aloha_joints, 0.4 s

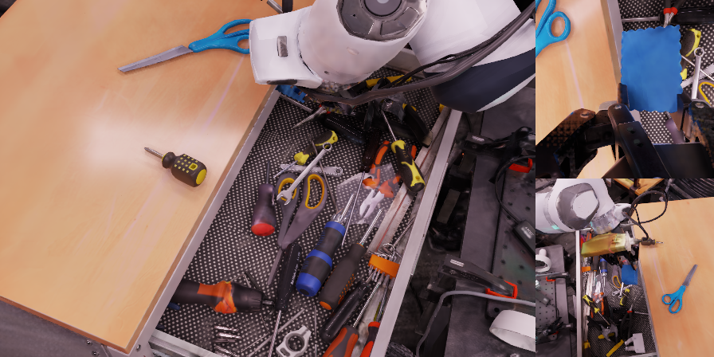R joints -18 -8 30 -149 -48 146 -19, 473 31 78, 32 -42 -85, -88 20 -43, 32. Camera 313 591 713, 19 -53 -83, -94 -34 0
[-0.312, -0.147, 0.529, -2.609, -0.845, 2.555, -0.336, 0.39]

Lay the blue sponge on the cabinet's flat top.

[-0.281, 0.171, 0.547, -2.277, -0.974, 2.347, -0.284, 0.00]
